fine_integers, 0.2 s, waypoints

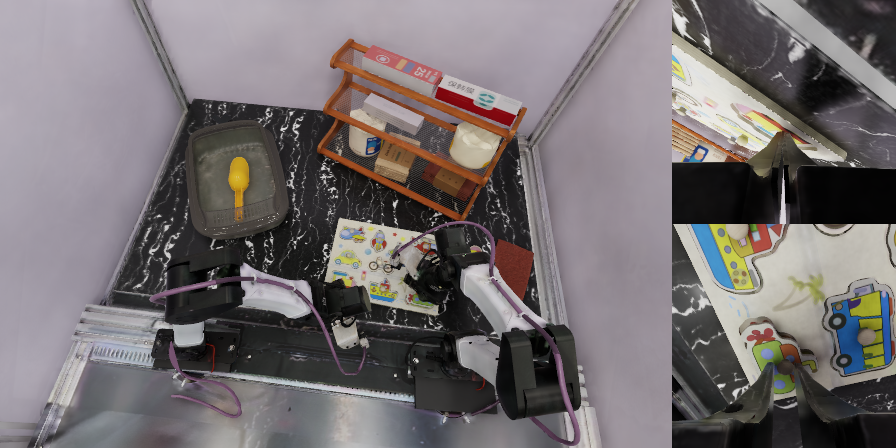R 164 -240 33, 13 38 -92, 92 -39 -3, 12. L 174 -29 15, 43 -26 -87, -36 83 -42, 0. Camera -165 -34 975, 48 3 -88, 6 -100 1
16371,-23999,3254,-23793,-15749,-4730,1211,17448,-2857,1462,-6393,26470,-5124,0

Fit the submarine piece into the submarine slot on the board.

16165,-23890,3068,-23895,-15781,-4705,0,16193,-1176,-659,-6591,27223,-4310,0
